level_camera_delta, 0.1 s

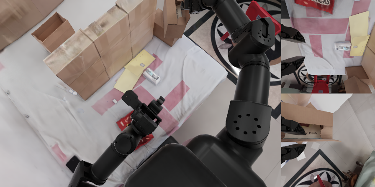R 253 798 730, 0 82 57, 100 -1 2, 23. L 85 816 191, 32 82 47, 60 -57 56, 37. Camera 1101, 0 96 28, 100 0 0

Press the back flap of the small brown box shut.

R484481502500500502509 L500500500500500500501
